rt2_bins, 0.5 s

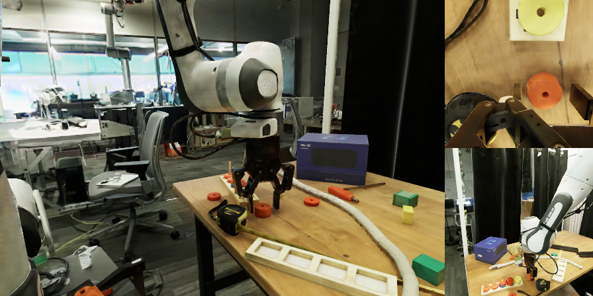R 479 58 19, 0 0 -100, 90 -45 0, 53. Camera 53 -316 276, 63 75 -21, 76 -65 -3

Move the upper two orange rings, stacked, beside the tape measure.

0 128 128 194 128 128 128 90
